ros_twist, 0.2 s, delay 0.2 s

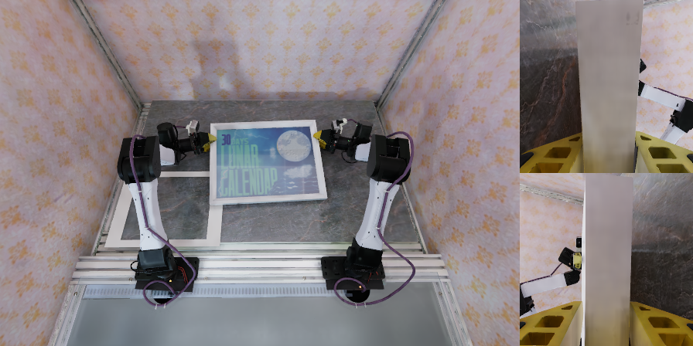R 502 -235 60, 33 94 -8, 18 -15 -97, 27. L 483 188 65, 24 -97 -5, -17 -10 98, 26. Camera -112 3 852, 49 0 -87, 0 -100 0

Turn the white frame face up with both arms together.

right_twist: {linear: {x: 0.000, y: -0.002, z: 0.000}, angular: {x: 0.00, y: 0.00, z: 0.00}}
right_gripper: {position: 0.000}
left_twist: {linear: {x: 0.000, y: -0.002, z: 0.000}, angular: {x: -0.01, y: 0.00, z: -0.03}}
left_gripper: {position: 0.000}
